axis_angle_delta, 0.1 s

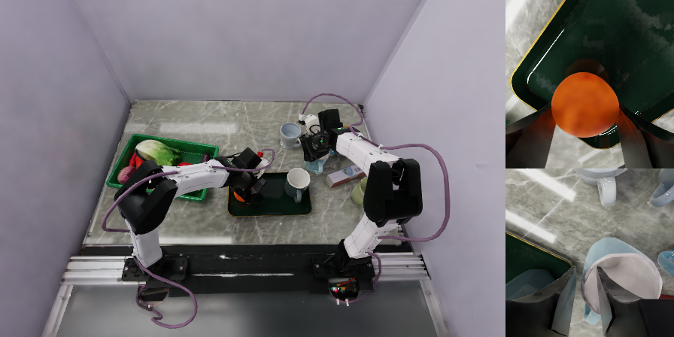R 395 -232 96, 46 26 -85, 49 -87 0, 29. L 270 18 42, 29 -29 -91, -71 -70 -1, 75. Camera -124 9 863, 51 -3 -86, -2 -100 2

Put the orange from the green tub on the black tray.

right position: 0.0 0.0 0.0; gripper: 0.0
left position: -0.1 0.1 -0.2; rotation: 0.01 0.99 -0.10 0.5; gripper: 8.8
